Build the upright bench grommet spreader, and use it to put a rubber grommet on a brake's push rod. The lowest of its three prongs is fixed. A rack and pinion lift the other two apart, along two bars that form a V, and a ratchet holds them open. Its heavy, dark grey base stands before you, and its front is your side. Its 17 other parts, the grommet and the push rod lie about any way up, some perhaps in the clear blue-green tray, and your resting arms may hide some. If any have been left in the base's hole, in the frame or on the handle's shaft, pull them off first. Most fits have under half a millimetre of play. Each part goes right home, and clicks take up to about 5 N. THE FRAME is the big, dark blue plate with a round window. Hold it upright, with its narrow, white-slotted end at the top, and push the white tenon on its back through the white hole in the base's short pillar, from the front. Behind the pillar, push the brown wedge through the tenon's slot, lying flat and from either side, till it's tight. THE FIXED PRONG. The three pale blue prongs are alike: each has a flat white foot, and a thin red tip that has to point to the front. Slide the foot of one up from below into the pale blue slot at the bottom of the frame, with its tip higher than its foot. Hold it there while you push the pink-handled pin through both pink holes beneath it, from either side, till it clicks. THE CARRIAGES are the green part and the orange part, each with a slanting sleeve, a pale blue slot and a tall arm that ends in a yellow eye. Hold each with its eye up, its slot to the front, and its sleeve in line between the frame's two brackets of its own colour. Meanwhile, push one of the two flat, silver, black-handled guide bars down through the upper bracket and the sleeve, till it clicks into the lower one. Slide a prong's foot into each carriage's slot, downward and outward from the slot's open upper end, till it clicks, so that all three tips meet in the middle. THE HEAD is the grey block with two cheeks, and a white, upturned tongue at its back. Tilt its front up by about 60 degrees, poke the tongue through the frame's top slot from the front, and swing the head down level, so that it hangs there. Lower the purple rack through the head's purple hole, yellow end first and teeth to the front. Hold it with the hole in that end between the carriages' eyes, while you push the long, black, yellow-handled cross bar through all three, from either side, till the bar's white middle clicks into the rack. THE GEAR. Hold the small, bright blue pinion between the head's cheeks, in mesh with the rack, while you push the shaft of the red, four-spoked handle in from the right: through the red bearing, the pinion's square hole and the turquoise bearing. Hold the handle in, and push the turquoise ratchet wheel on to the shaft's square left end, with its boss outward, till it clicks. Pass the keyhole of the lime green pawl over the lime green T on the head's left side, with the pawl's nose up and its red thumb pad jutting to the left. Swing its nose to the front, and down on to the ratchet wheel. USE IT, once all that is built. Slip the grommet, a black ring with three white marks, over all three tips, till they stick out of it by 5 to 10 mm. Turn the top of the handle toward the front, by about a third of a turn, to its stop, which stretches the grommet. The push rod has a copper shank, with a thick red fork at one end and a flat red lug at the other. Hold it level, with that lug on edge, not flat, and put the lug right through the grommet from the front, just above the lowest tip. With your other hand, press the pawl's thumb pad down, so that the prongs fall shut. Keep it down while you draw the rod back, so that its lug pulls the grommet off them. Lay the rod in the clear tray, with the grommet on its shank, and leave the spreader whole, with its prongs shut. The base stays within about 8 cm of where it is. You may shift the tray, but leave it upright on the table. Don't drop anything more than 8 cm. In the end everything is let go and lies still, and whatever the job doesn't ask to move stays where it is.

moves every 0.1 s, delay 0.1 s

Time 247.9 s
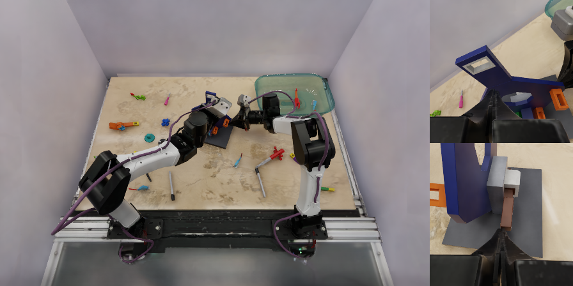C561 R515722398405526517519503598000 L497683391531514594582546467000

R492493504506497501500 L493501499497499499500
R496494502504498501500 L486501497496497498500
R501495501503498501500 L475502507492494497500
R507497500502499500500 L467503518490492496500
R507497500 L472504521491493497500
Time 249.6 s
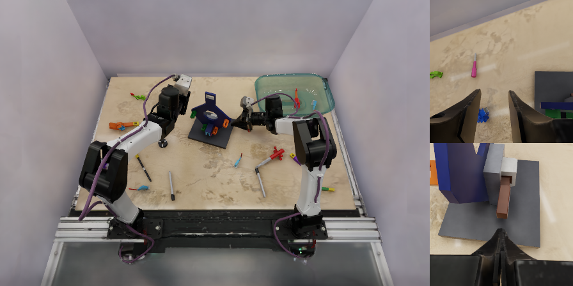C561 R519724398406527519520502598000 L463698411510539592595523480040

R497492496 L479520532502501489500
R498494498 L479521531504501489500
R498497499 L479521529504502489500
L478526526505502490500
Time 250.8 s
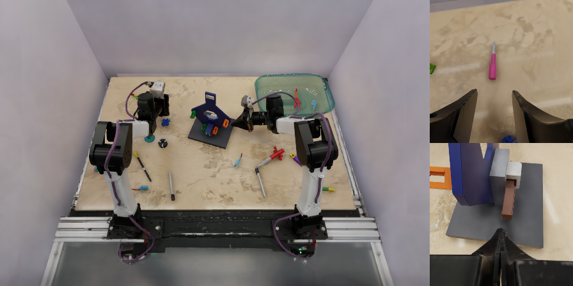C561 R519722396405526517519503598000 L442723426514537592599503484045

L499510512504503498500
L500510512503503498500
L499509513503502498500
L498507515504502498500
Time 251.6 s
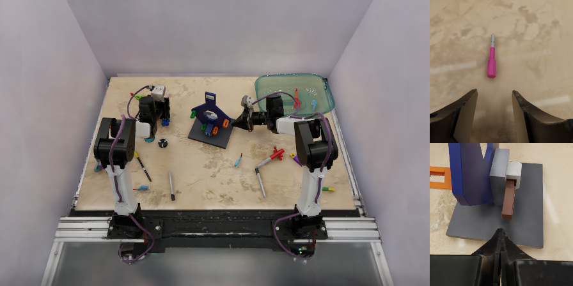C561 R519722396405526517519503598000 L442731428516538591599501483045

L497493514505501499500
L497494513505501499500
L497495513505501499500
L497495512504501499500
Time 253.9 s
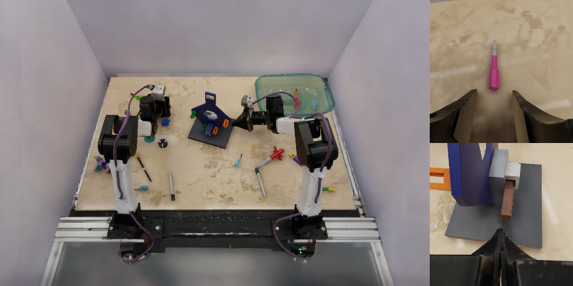C561 R519722397405526517519503598000 L441734433517535592598500482045

L503497508502501500495
L503499508502501500495
L503499508501501500493
L503499508
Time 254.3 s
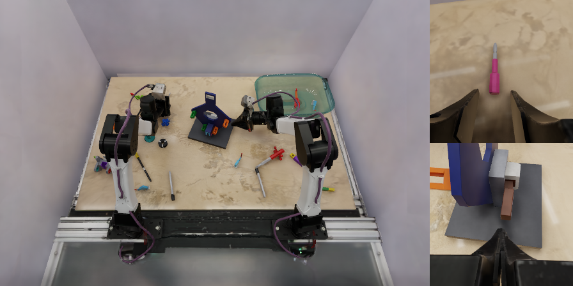C561 R519722397405526517519503598000 L441735435517535592598500482040

L504498508501501500494
L504499507
L505501506
L505502506
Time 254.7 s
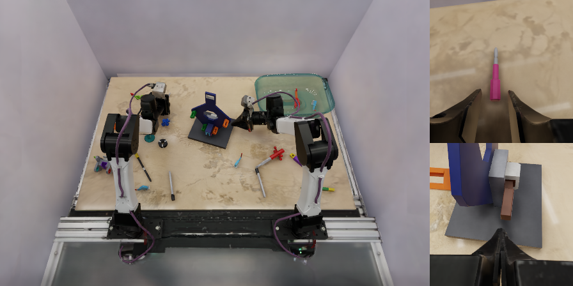C561 R519722397405526517519503598000 L441735437517534593598500482034

L506502506
L505502506
L506502506
L505503506
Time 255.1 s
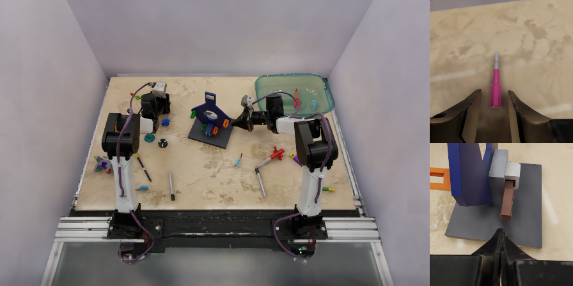C561 R519722397405526517519503598000 L442735439517533593598500482034

L505504505
L505504504
L505504502
L505503501
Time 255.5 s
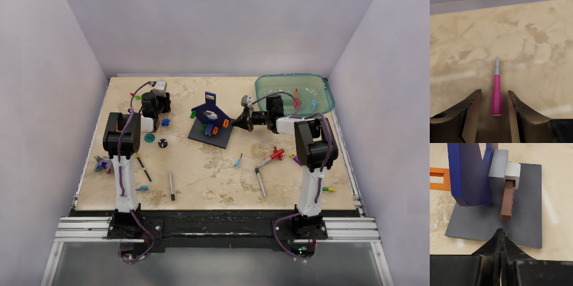C561 R519722397405526517519503598000 L442735441517532593598500482034

L505503500
L505503499
L505503499
L505503499
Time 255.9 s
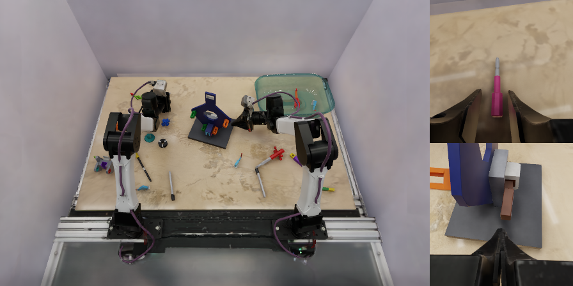C561 R519722397405526517519503598000 L442736441517532593598500482034

L505503499
L505502499
L504502499
L504502499
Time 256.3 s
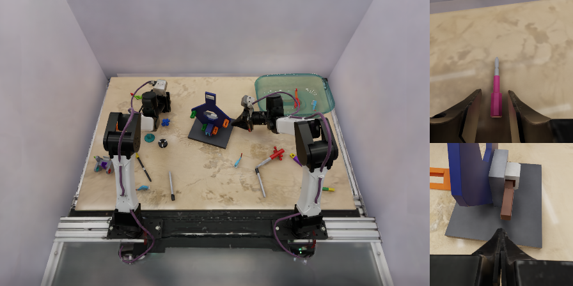C561 R519722397405526517519503598000 L442736441517533593598500482034

L502502499
L501502499
L500502499
L500502499
L500502499
L500502499
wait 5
L500502499500500500466
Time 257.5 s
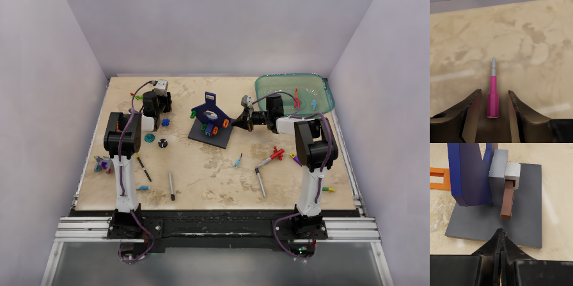C561 R519722397405526517519503598000 L443736441518533593598500481034

L500502499500500500466
L499502499500500500478
L499501499500500500489
L499502499500500500489
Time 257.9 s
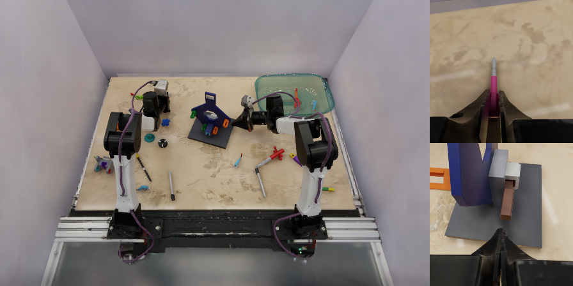C561 R519722397405526517519503598000 L443736441518533593598500481012

L499501499500500500489
L499496499
L499490499
L499485499
L499480499
L499480499
L499480499
L499481499
L499481499
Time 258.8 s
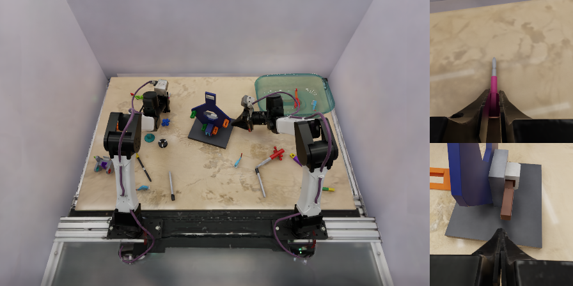C561 R519722397405526517519503598000 L443736441518534592598500481012

L499482500
L499483502
L499484504504500500490
L499488504504500500490
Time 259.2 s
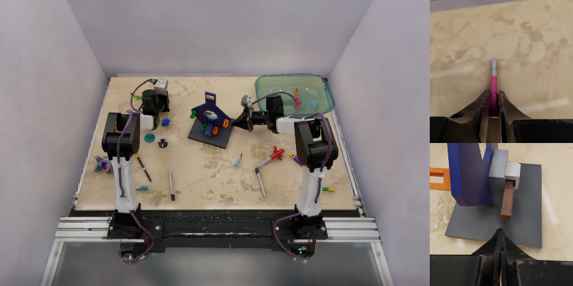C561 R519722397405526517519503598000 L443733440518537591598499481012

L499492503503500500490
L499495503
L499495503
L499495503
L499495503
L499496503
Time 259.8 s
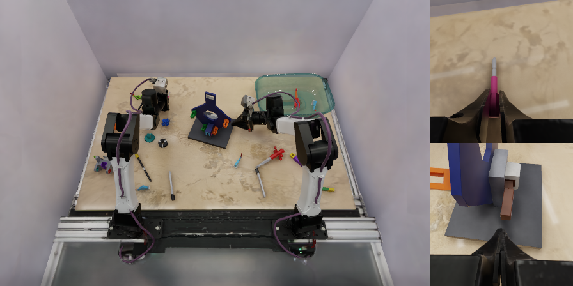C561 R519722397405526517519503598000 L443732440518535592598500481012

L499497502
L499498502
hold
hold
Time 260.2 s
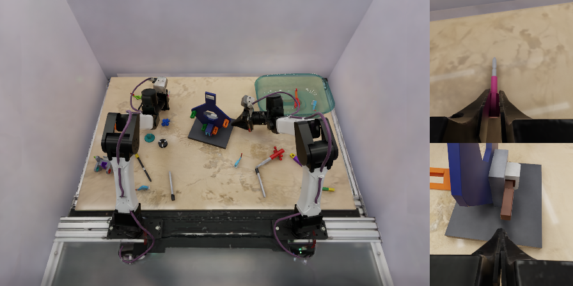C561 R519722397405526517519503598000 L443731441518534592598500481012

hold
L502489496499499501490
L504478492498498501490
L509474479495496502490
L515477466492493503490
L519491456488492504490
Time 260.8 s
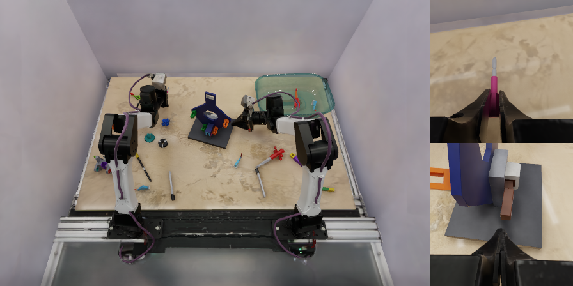C561 R519722397405526517519503598000 L443722440516532594598501483012

L519510449484491504490
L513523446482490505490
L507528443481488506490
L502527455484490505490
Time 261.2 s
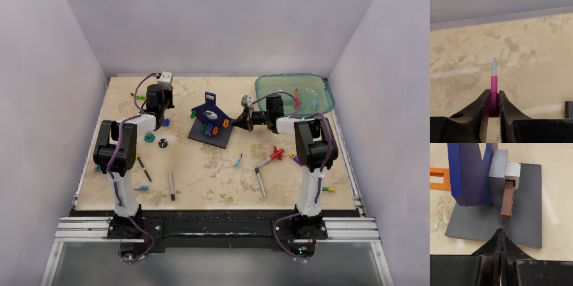C561 R519722397405526517519503598000 L451714428510537592599504487012

L502523456486490505490
L503522454487490506490
L504525445485490507490
L504523454487492506490
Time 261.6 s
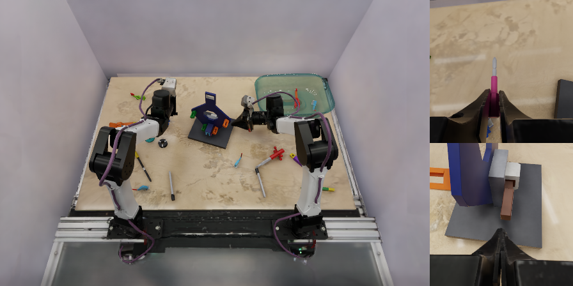C561 R519722397405526517519503598000 L454715418503544590600507494012

L504522455488492506490
L502524453489491506490
L503528445488490507490
L502526454489492506490
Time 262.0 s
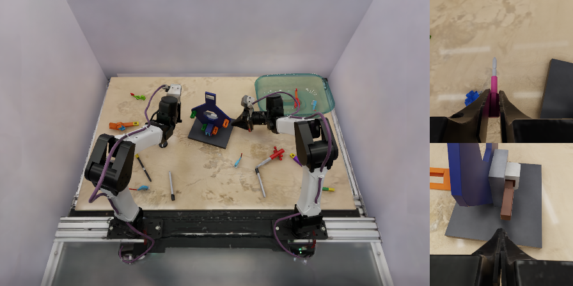C561 R519722397405526517519503598000 L457715407497548588599510498012

L503523456491492506490
L503524455492492507490
L506527447492491508490
L504525456492493507490
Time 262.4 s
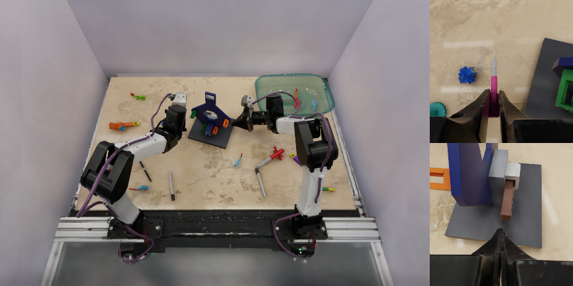C561 R519722397405526517519503598000 L462716396493550586599512501012

L504523458494493506490
L504523459495492506490
L508525453496492506490
L507523460496494506490
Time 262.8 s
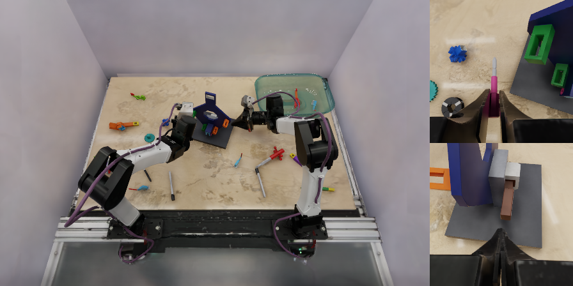C561 R519722397405526517519503598000 L469717386491550586599513502012

L505523462498494505490
L504522463499493505490
L509522458501494504490
L508519464500495505490
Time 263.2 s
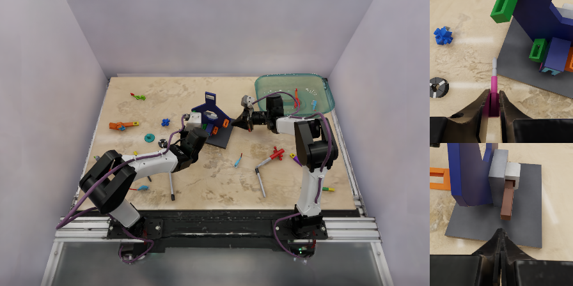C561 R519722397405526517519503598000 L477719377492549587599512503012

L505519465501495504490
L503519467502494503490
L508522461503495503490
L504522467502496505490
